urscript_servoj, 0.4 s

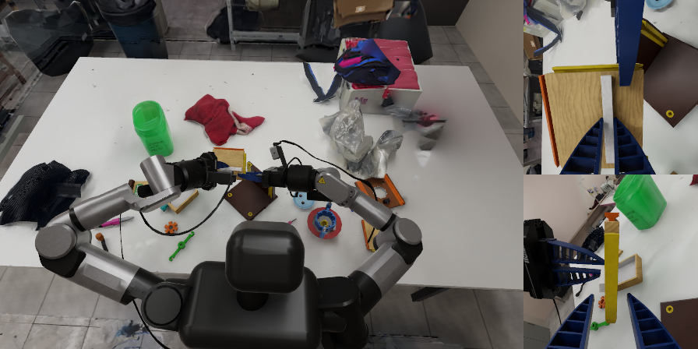R joints -65 -62 44 -106 54 -34 90, 421 59 207, 21 95 -23, 65 -31 -70, 36. L joints 66 123 97 -125 -83 -43 -52, 437 124 220, 60 -48 -64, -73 -1 -68, 10. Camera -130 -32 1051, 55 3 -83, 5 -100 0
servoj([-1.1305, -1.0871, 0.7611, -1.8524, 0.9431, -0.5858, 1.5788]) # right
rq_move(164) # right
servoj([1.1571, 2.1547, 1.6921, -2.1820, -1.4551, -0.7559, -0.9123]) # left
rq_move(229) # left

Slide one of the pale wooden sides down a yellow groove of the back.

servoj([-1.1518, -1.0644, 0.7844, -1.8389, 0.9635, -0.5699, 1.5932]) # right
rq_move(255) # left
